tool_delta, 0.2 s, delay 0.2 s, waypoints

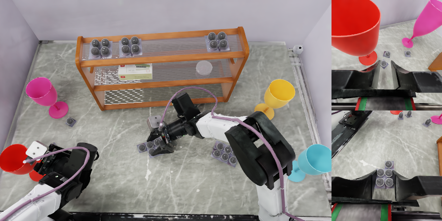R -56 825 269, -88 35 -33, -34 2 94, 50. L -374 780 226, -78 30 55, 51 -20 84, 35. Camera 852, -1 90 44, 100 1 0

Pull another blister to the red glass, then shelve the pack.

R500500500500500501494 L471558448456478525501
